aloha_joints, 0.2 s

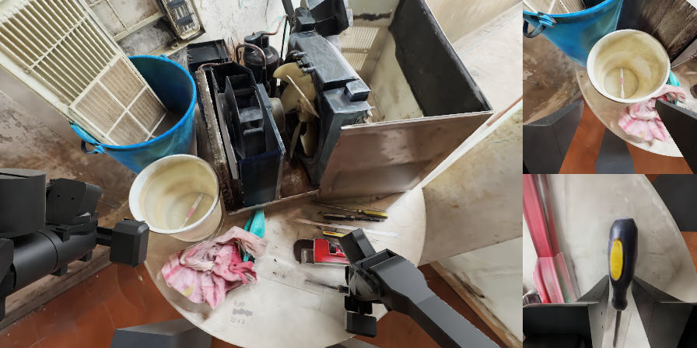R joints 27 91 48 -49 0 122, 212 -196 24, -3 -2 -100, -100 8 2, 20. L joints -3 67 84 -74 2 2, 264 287 294, 55 -5 -84, -9 -100 0, 85. Camera 158 24 728, 45 4 -89, 9 -100 0
[-0.049, 1.167, 1.464, -1.289, 0.029, 0.038, 0.99, 0.474, 1.585, 0.842, -0.857, 0.005, 2.125, 0.23]

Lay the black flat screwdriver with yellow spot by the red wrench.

[-0.049, 1.167, 1.464, -1.289, 0.029, 0.038, 1.00, 0.474, 1.589, 0.832, -0.838, 0.005, 2.124, 0.41]
